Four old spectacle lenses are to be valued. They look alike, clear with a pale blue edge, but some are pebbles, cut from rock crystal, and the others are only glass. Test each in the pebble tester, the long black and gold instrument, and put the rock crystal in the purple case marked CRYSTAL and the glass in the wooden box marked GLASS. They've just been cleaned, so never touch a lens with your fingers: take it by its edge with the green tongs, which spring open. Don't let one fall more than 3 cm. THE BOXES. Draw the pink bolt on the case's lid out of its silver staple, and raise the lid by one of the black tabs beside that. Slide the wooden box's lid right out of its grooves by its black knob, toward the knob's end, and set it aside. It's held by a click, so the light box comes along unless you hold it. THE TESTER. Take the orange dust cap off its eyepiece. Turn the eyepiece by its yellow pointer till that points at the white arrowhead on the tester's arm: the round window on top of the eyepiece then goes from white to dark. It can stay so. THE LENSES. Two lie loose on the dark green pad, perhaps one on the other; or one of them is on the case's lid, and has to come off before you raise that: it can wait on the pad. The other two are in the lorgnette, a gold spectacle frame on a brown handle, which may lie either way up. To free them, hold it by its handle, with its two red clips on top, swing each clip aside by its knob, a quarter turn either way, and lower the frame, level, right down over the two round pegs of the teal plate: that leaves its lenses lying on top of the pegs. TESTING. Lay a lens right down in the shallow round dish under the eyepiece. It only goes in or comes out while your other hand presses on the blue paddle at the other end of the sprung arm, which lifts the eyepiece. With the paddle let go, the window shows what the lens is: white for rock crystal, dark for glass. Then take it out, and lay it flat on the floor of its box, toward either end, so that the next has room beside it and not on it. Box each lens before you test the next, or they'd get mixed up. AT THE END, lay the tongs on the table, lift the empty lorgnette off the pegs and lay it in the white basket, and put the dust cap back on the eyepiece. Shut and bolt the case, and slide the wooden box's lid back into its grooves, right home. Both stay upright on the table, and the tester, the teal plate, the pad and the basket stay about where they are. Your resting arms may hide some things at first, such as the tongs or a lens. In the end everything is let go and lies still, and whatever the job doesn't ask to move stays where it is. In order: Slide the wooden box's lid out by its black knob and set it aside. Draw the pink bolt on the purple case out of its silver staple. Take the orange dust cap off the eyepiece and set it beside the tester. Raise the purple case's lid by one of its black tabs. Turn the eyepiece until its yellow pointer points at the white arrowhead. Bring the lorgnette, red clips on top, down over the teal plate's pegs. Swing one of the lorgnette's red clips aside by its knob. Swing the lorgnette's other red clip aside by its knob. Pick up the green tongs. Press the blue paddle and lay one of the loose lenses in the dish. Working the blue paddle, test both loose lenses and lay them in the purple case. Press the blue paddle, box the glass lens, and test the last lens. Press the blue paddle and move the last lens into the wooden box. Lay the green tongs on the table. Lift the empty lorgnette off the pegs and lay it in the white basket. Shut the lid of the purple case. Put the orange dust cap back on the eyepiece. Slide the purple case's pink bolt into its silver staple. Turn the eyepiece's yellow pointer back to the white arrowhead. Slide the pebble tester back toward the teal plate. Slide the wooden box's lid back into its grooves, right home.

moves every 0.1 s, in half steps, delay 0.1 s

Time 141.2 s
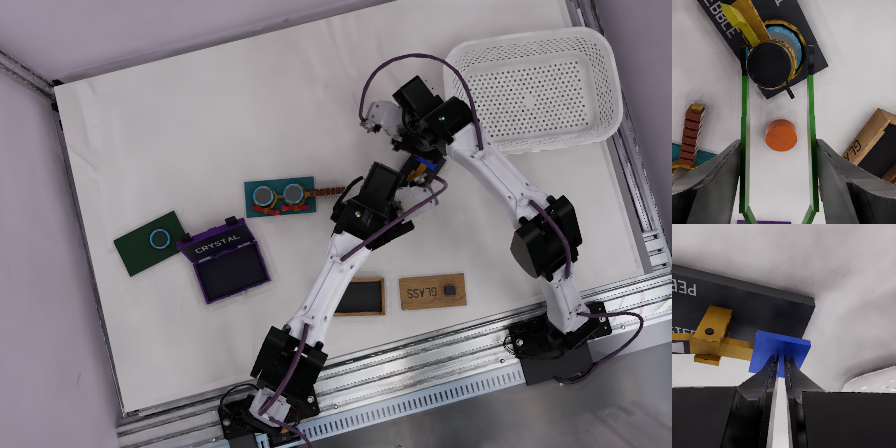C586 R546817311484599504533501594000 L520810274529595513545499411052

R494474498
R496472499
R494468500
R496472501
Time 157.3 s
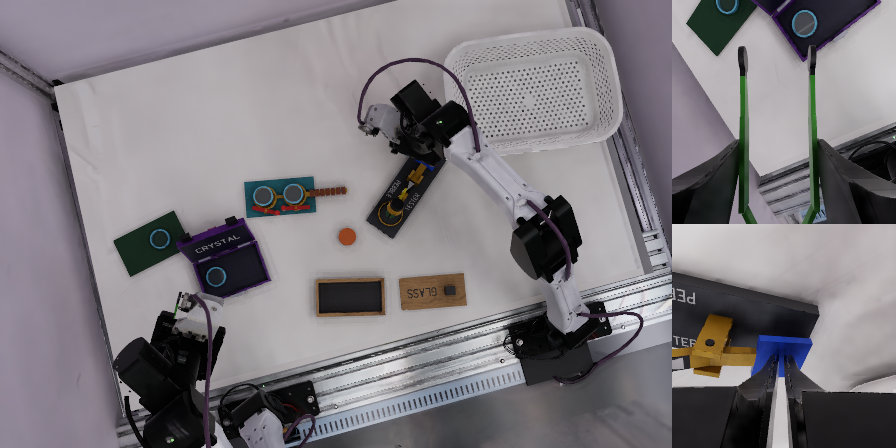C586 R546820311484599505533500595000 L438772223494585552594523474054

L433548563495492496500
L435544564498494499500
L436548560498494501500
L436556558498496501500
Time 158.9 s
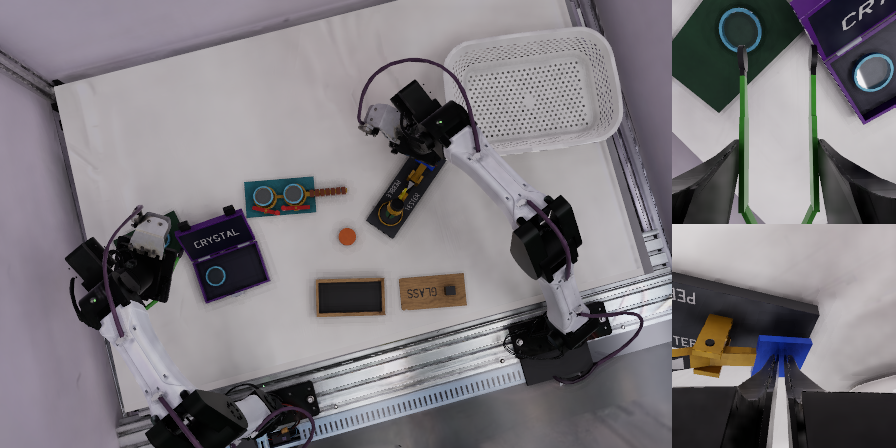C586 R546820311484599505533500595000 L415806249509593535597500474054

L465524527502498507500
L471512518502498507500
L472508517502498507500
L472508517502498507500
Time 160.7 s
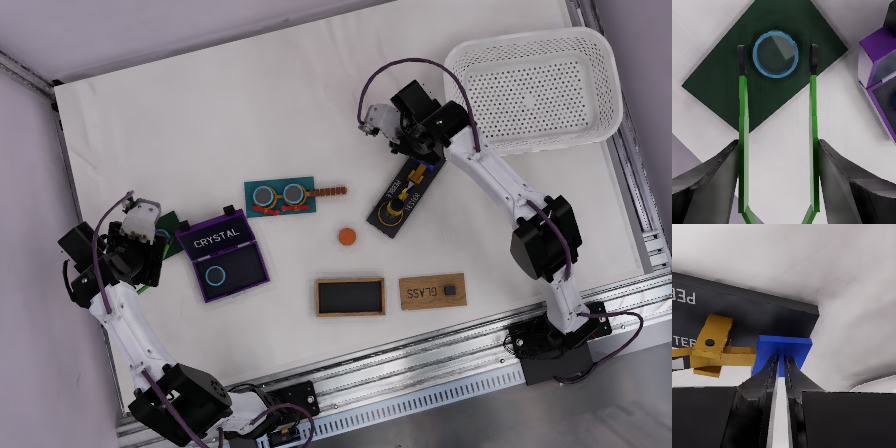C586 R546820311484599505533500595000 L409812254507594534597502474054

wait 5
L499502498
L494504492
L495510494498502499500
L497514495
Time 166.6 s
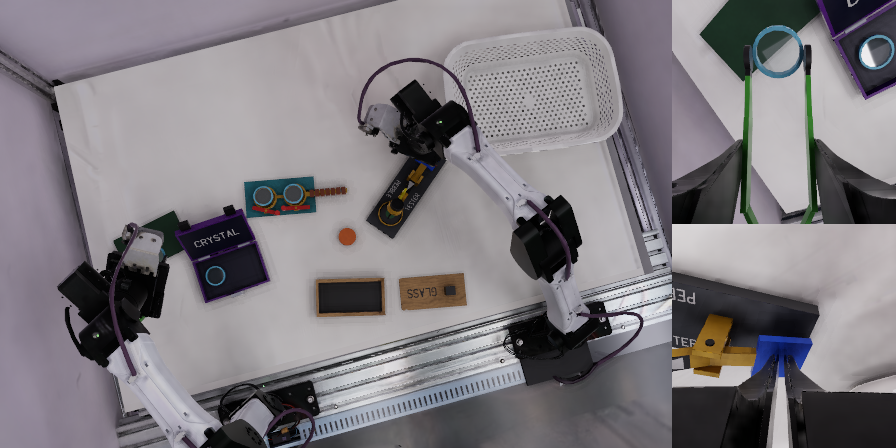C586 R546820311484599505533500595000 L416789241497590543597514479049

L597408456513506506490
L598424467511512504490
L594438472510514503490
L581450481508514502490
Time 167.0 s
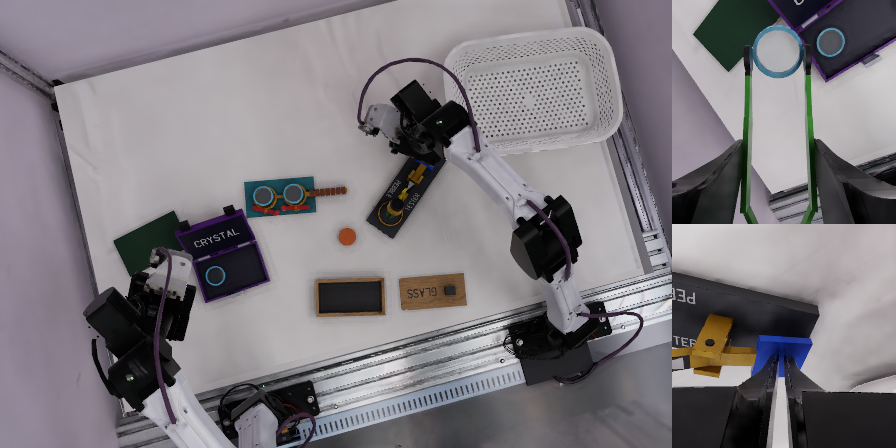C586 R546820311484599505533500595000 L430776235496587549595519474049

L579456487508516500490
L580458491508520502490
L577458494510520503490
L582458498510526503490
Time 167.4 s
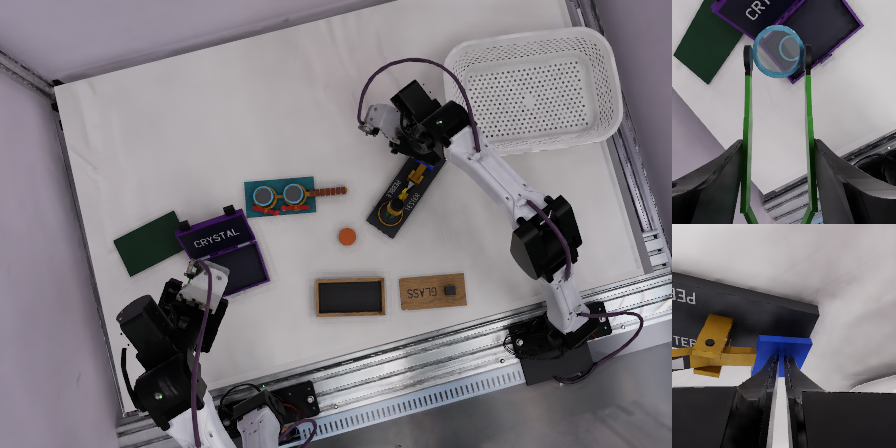C586 R546820311484599505533500595000 L446771233505586550590518460049

L581460502510528503490
L568462504510526503490
L569464508510526503490
L569464513511528504490
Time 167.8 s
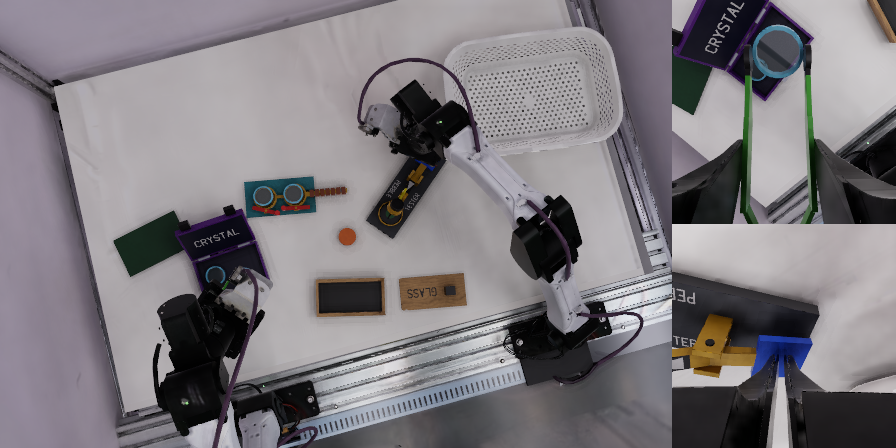C586 R546820311484599505533500595000 L459770232515587548582516444049

L558464516513524504490
L563466519514526502490
L563470526512526502490
L557472526512522502490
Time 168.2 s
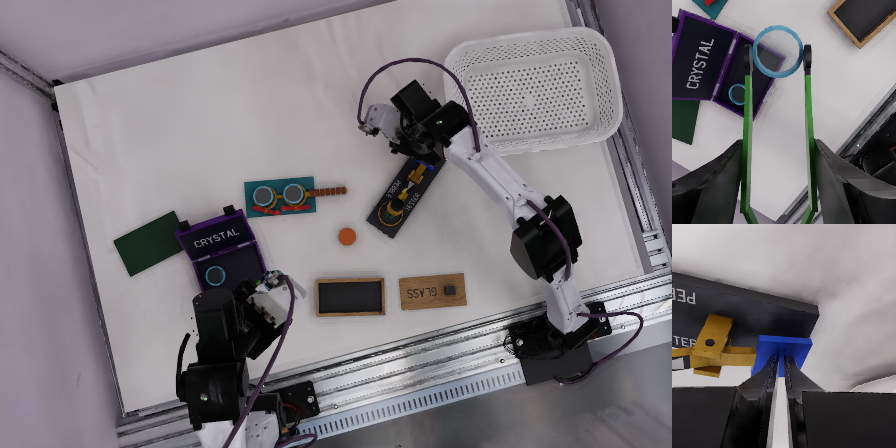C586 R546820311484599505533500595000 L471770233525587543570515430049

L564480536510524501490
L564486545510522501490
L566488551510522501490
L570494559510520501490
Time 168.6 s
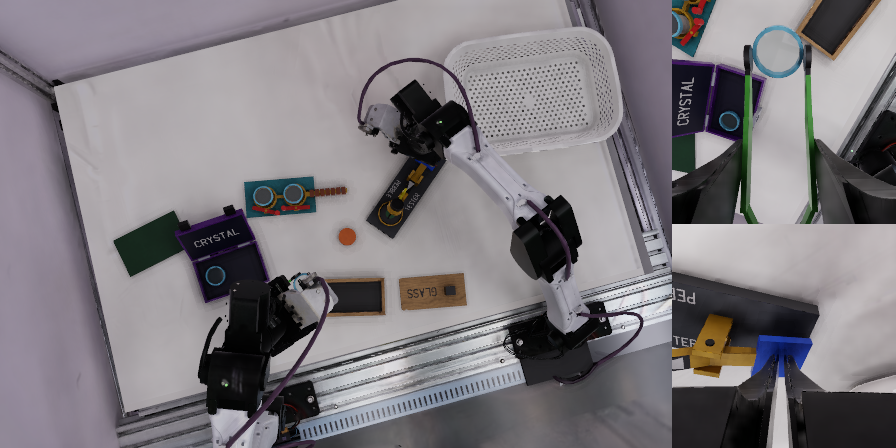C586 R546820311484599505533500595000 L482772235532588534556512418049

L568496565511516499490
L563496567513512500490
L561502573511510499490
L560508577511508499490
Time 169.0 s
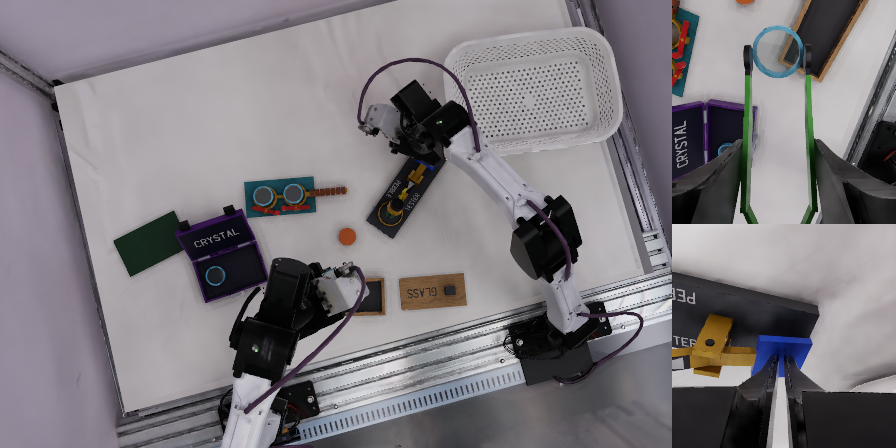C586 R546820311484599505533500595000 L491777239535590526547508412049

L558508578511506499490
L553516581511502499490
L550520584510500501490
L543518584511498499490
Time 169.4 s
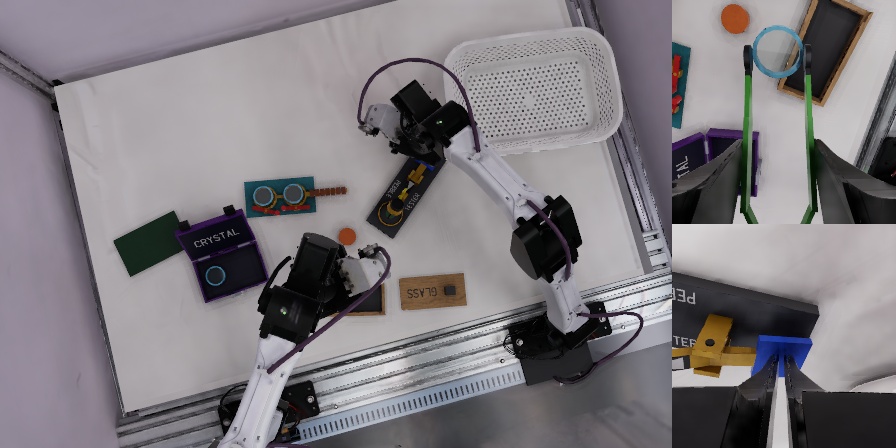C586 R546820311484599505533500595000 L499785245535592519541503409049

L536524588510496501490
L529530590510494501490
L525528589510494501490
L524532591510492501490
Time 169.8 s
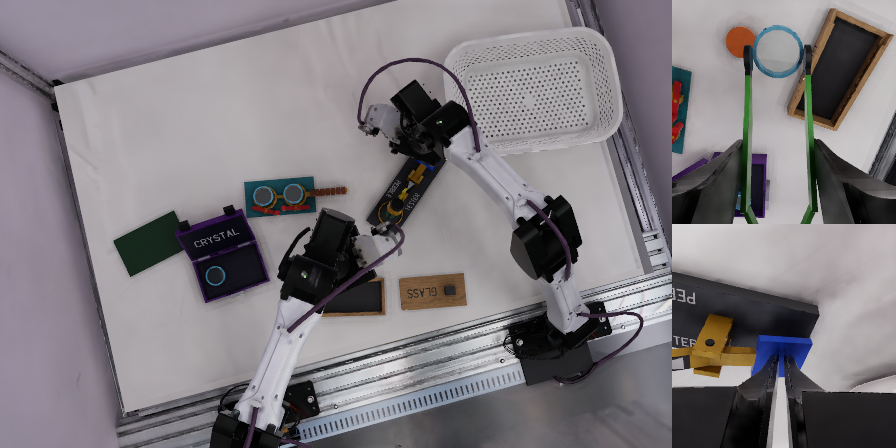C586 R546820311484599505533500595000 L504794253533593513541499409049

L522534592510492501490
L519520583511492499490
L533512577513492500490
L544498570515492498490
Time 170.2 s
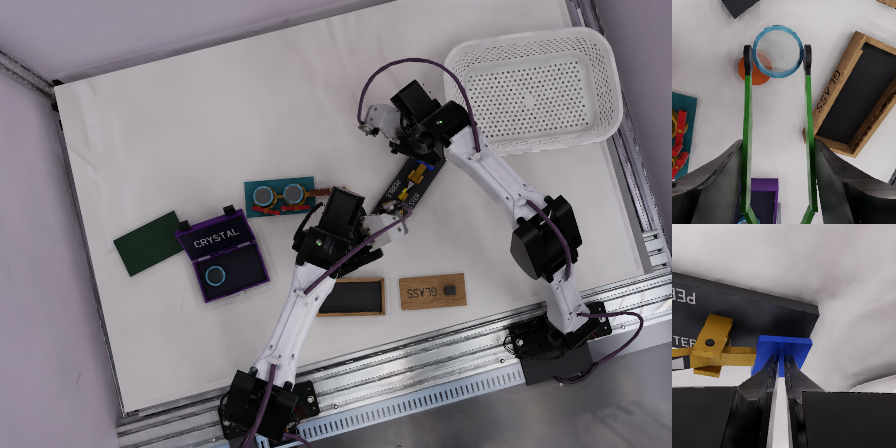C586 R546820311484599505533500595000 L507805262531595509542495409049

L542488561517492499490
L544486555517494499490
L542484548515494498490
L539484550515494498490
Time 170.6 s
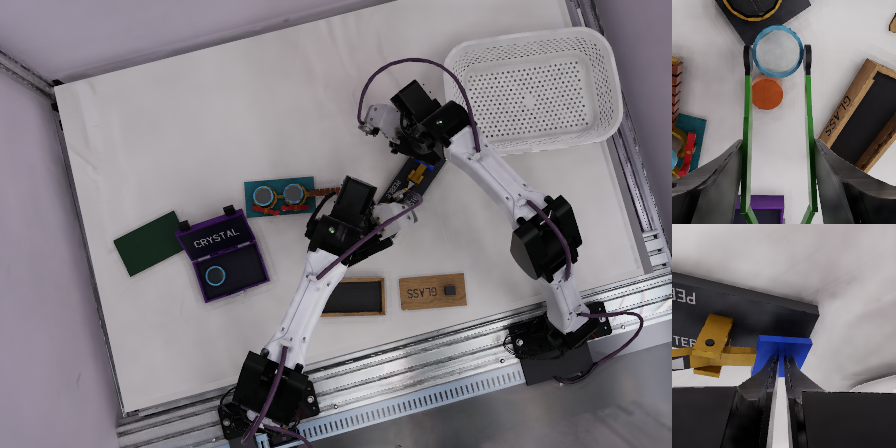C586 R546820311484599505533500595000 L511807266531595510543496410049

L536482547515494498490
L525480541515496498490
L524480539515496498490
L523478541515496498490
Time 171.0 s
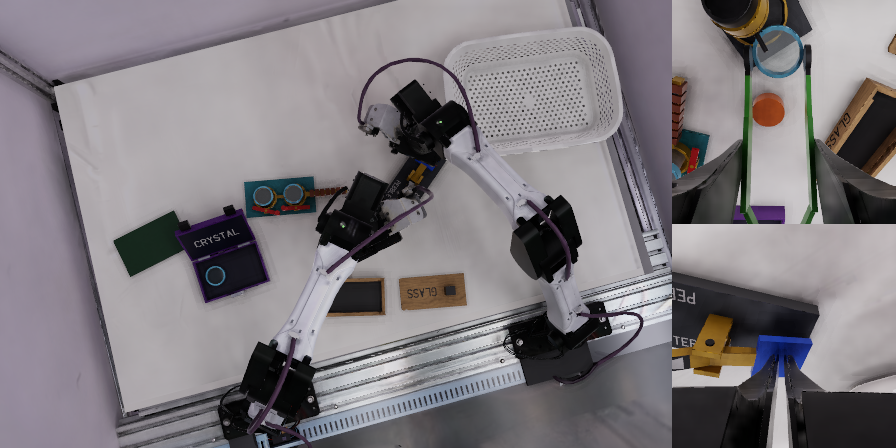C586 R546820311484599505533500595000 L515808268531595510543496410049

L525480541515496498490
L529480542515496498490
L526482539513496498490
L522478536513496498490
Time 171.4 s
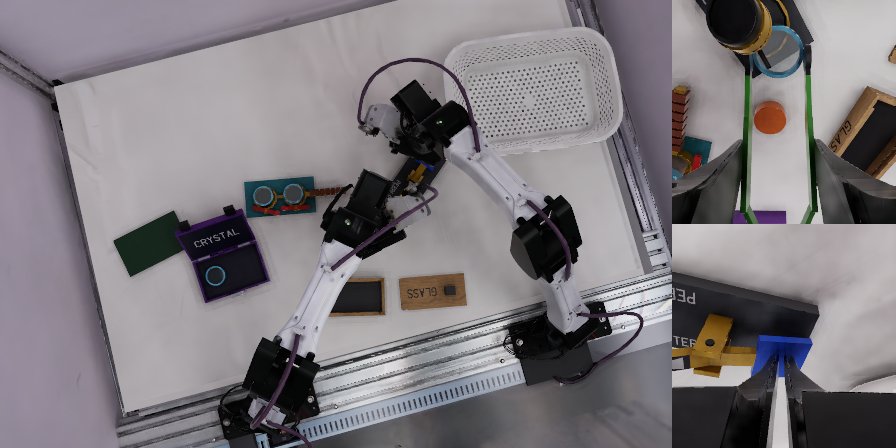C586 R546820311484599505533500595000 L518808269531595511543496410049

L517478534513496498490
L513476531513496498490
L512476529513496498490
L512476529513496498490
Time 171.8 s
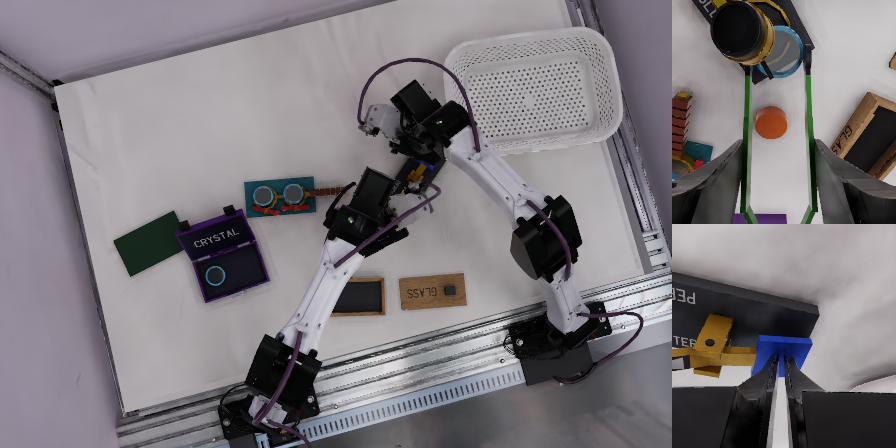C586 R546820311484599505533500595000 L518809270531595511543496410049

L512476529513496498490
L511478526513496500490
L507486519511498499490
L501496511
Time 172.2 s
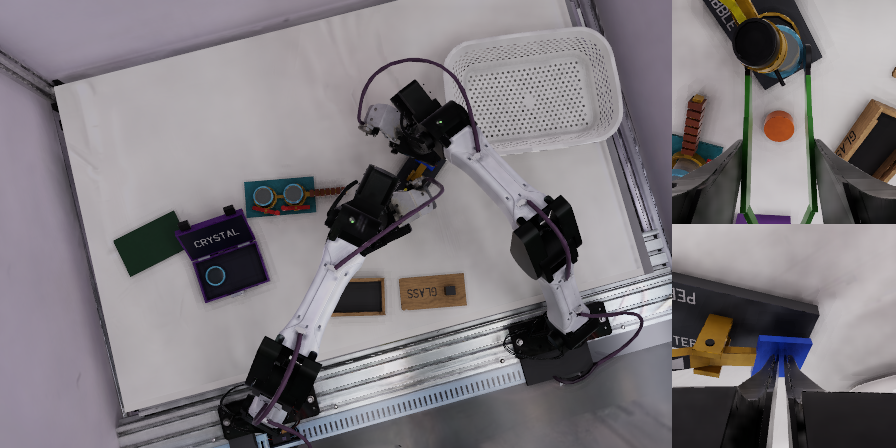C586 R546820311484599505533500595000 L520806273531594516544501410049

hold
hold
L497502497
L497502497
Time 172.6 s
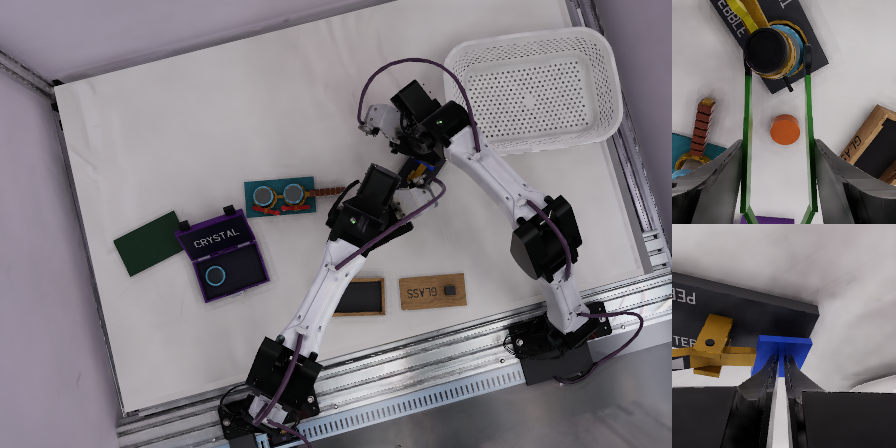C586 R546820311484599505533500595000 L520806274531593518544502410049

L497502495
L497502495
L497502495
L497502495
L497502495
L499502498
L499500498
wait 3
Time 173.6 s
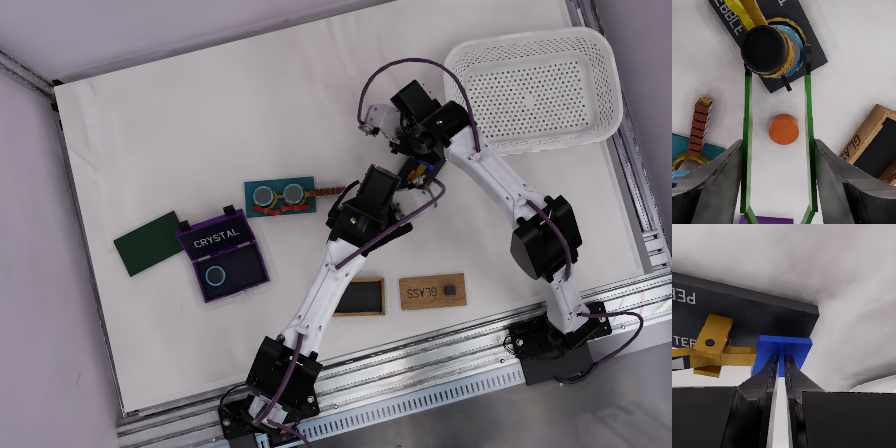C586 R546820311484599505533500595000 L520806274531594517544502410049

L500496500
L500496500
L500498500498500499490
L499500498
L500506500498500501490
L501512498
L501512498
L500518500495500503490
L500522500495500503490
L501522502495500503490
L501522502495500503490
L501520502495500503490
L501520502495500503490
L501520502495500503490
L501516502
L501508502
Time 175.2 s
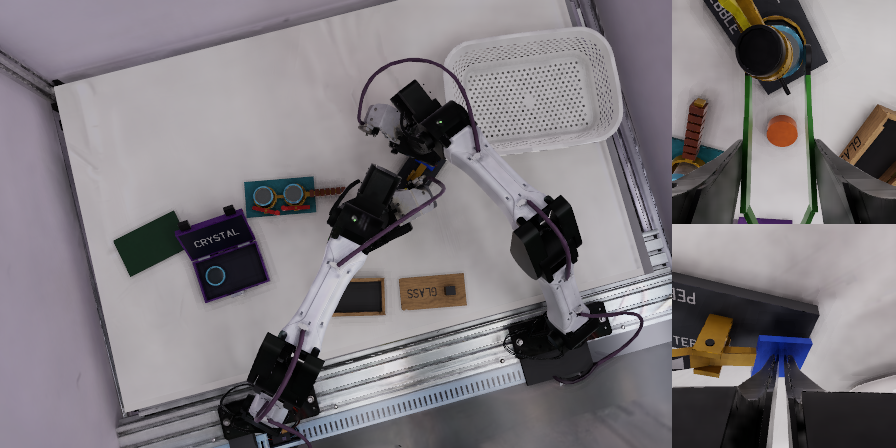C586 R546820311484599505533500595000 L519810273530594514544500410049

L501496502
L499494502
L499494502
L499494502
L502494501
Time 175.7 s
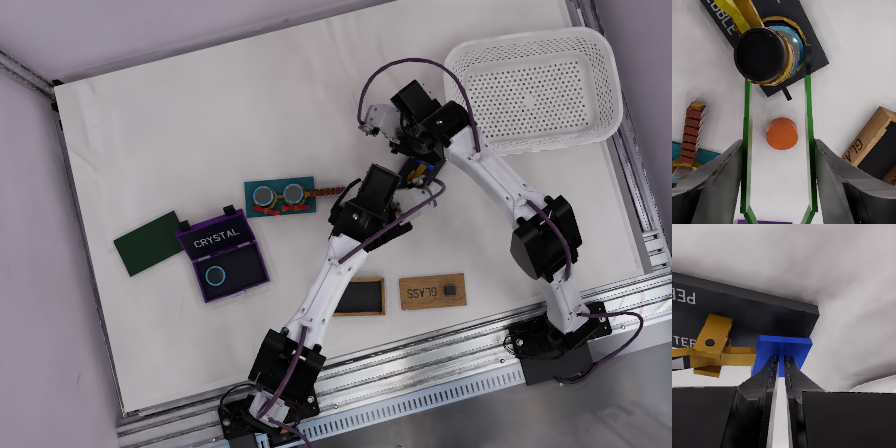C586 R546820311484599505533500595000 L520810273530594515544500410049

L500496500
hold
hold
hold
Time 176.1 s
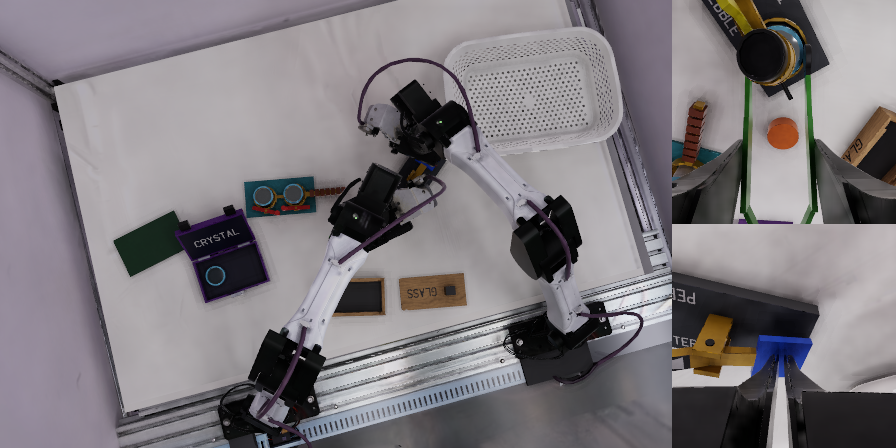C586 R546820311484599505533500595000 L520809274530594515544500410049

L501500498500500500507
hold
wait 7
L500500500500500500508
hold
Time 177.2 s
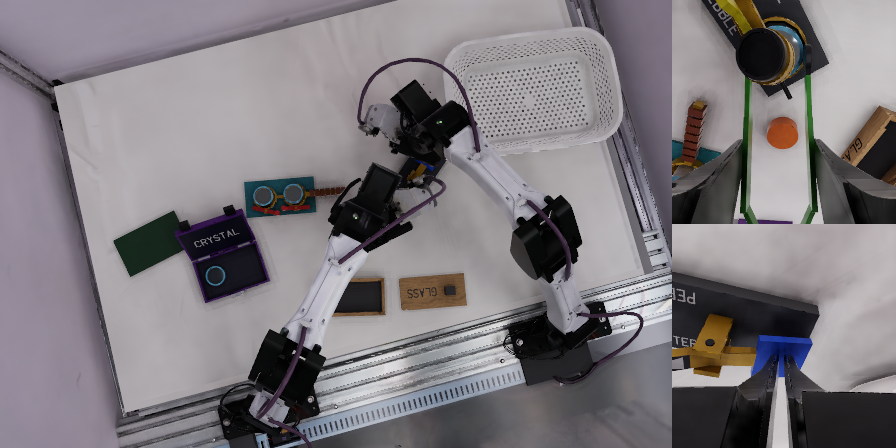C586 R546820311484599505533500595000 L520809274530594515544500410050

hold
hold
hold
hold
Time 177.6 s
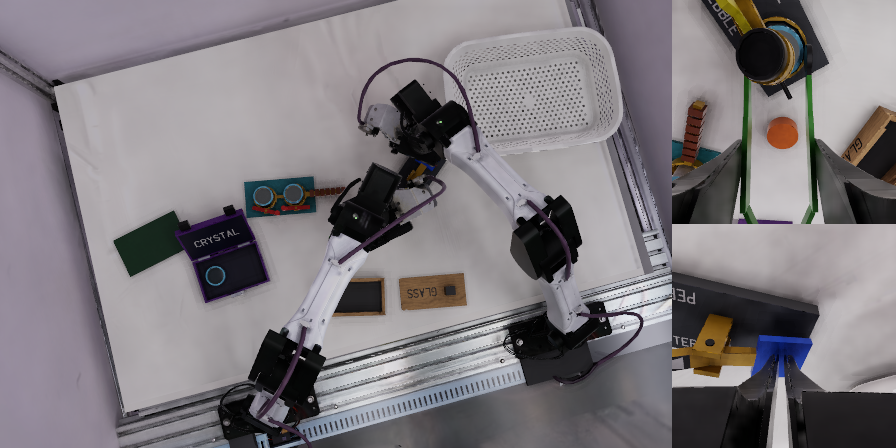C586 R546820311484599505533500595000 L520809274530594515544500410051

R499488502 L500500500500500500509
R499478502
R499478504
R496476501
R494476500
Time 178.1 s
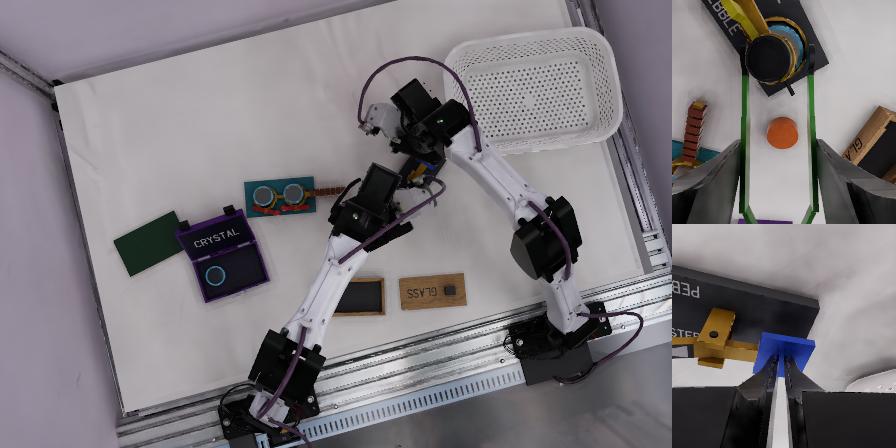C586 R546818310484599505533501595000 L520809274530594515544500410052

R494476498
R494478500
R494480500
R494476500
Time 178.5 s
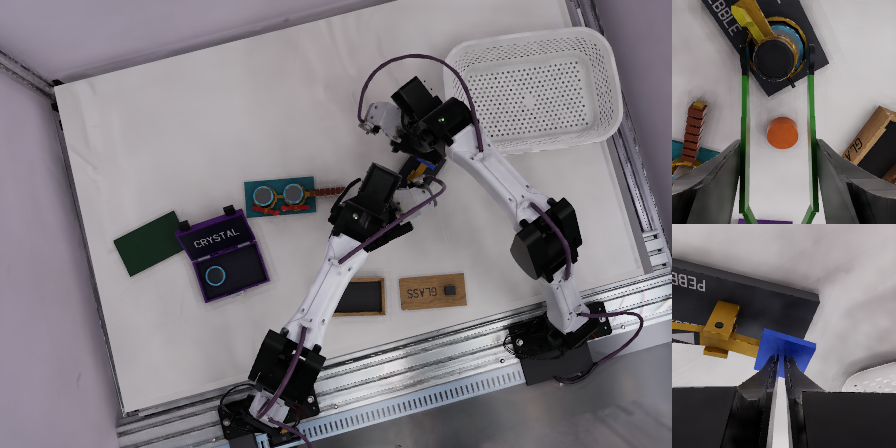C586 R546815310484599504532501595000 L520809274530594515544500410052

R494476500
R493478502
R493482504
R490484505506500502500
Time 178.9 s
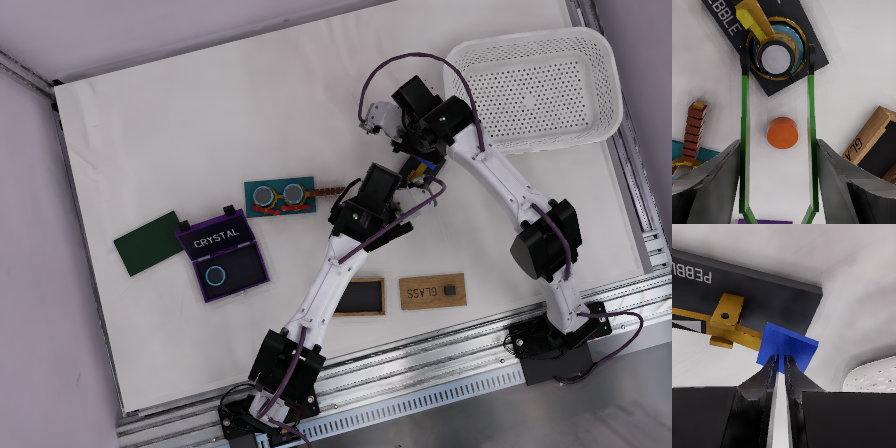C586 R546814309485599502532503595000 L520809274530594515544500410052

R489486507507500504500
R489486509507500504500
R489486509507500504500
R489486509507500504500
R489486509507500504500
R491486510507500504500
R491486510507502504500
R493486508505502504500
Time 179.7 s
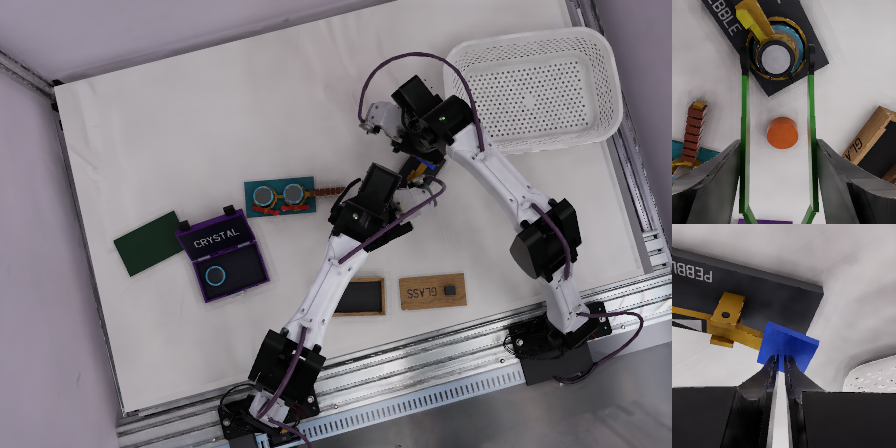C586 R546814309485599503533502594000 L520809274530594515544500410052

R496486507506502502500
R498488506
R501492502
R502492501
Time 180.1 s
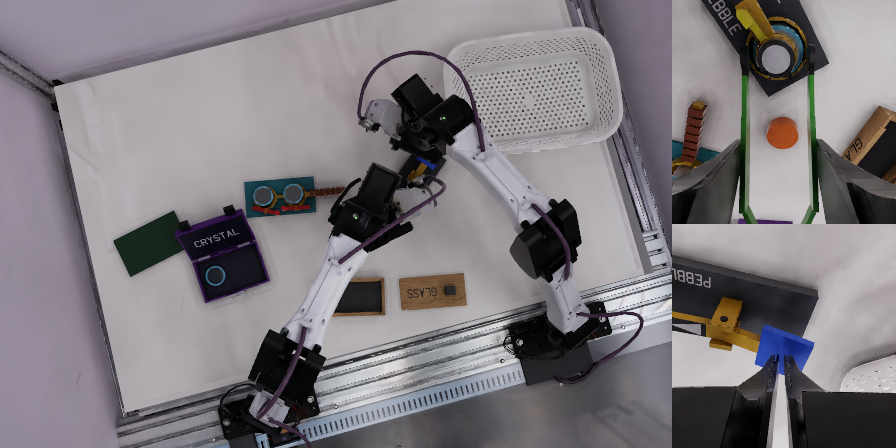C586 R545813310484599504534502594000 L520809274530594515544500410052

R502492501
R502492501
R500494500
R500494500
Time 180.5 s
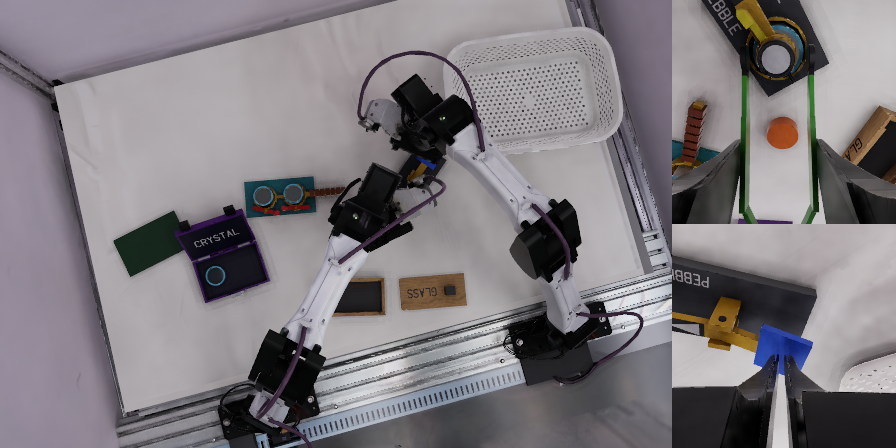C586 R546813311484599505534501594000 L520809274530594515544500410052

R500494500
R500494500
hold
hold
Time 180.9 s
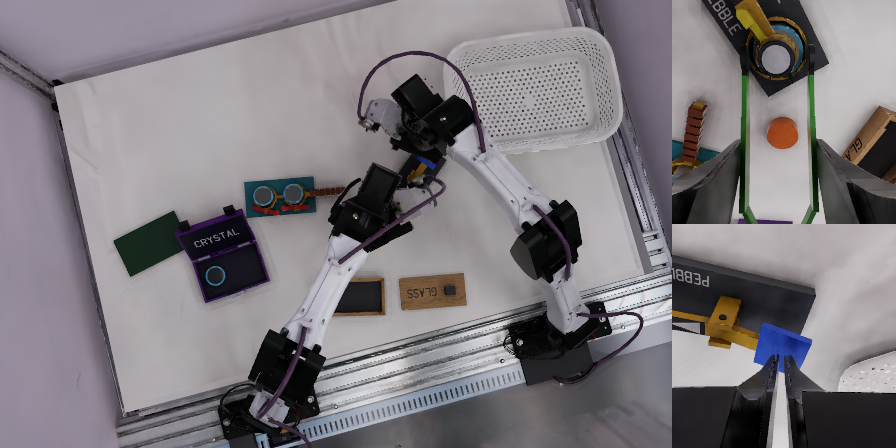C586 R545812311484599506534500594000 L520809274530594515544500410052

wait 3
R502514499
R502524499
R502524499
R506532500
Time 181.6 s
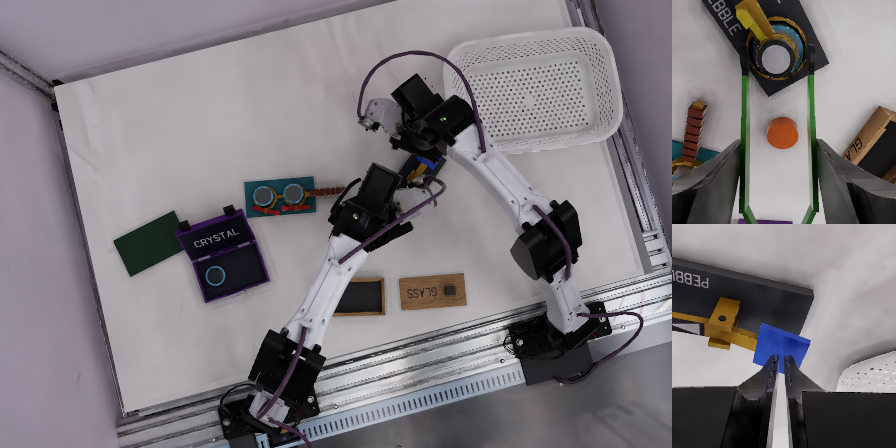C586 R545812311483598506534500594000 L520809274530594515544500410052

R508534500
R508536502
R506532502
R504536499
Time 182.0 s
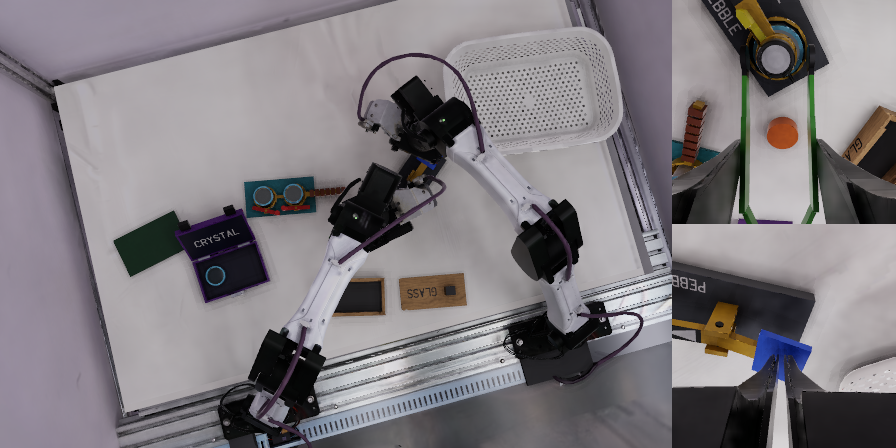C586 R545814311483598507534499594000 L520809274530594515544500410052

R504542499
R504548499
R504546499
R504544499
